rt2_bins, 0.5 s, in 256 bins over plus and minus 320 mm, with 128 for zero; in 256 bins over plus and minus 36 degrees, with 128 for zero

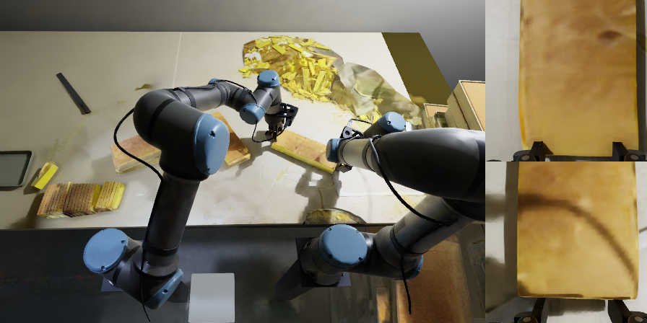R 375 -452 20, 12 22 -97, 88 -48 0, 58. L 507 -211 17, -13 -23 -97, -88 47 1, 58. Camera -187 -28 988, 51 -3 -86, -2 -100 2

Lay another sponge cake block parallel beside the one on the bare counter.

0 128 128 132 128 128 128 85 128 128 132 128 128 128 87
